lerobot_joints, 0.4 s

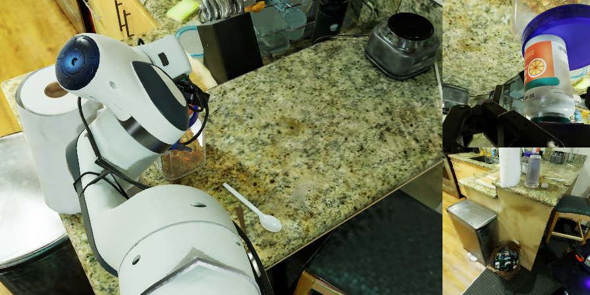R joints -9 21 20 -86 -46 134 59, 797 35 236, 61 -33 -72, 47 88 -1, 88. Camera 173 2 839, 62 -5 -78, -5 -100 2
{"j1.pos": -8.8, "j2.pos": 21.2, "j3.pos": 19.9, "j4.pos": -86.2, "j5.pos": -45.7, "j6.pos": 134.2, "j7.pos": 59.5, "grip.pos": 100}

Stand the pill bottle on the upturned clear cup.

{"j1.pos": -8.3, "j2.pos": 21.3, "j3.pos": 19.1, "j4.pos": -86.5, "j5.pos": -47.8, "j6.pos": 136.3, "j7.pos": 61.7, "grip.pos": 100}
